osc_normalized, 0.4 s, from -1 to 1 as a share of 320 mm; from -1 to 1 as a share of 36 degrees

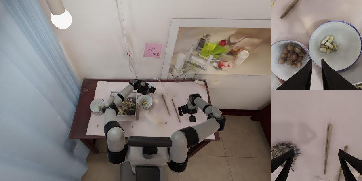R 390 -332 84, 0 -1 -100, -21 98 -1, 89. L 554 -2 122, -2 -26 -97, -90 42 -9, 18. Camera -195 47 1300, 55 2 -83, 3 -100 -1

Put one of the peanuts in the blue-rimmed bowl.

[0.000, 0.000, 0.000, 0.000, 0.000, 0.000, -0.98, -0.008, -0.031, -0.071, -0.080, 0.039, 0.514, 0.60]
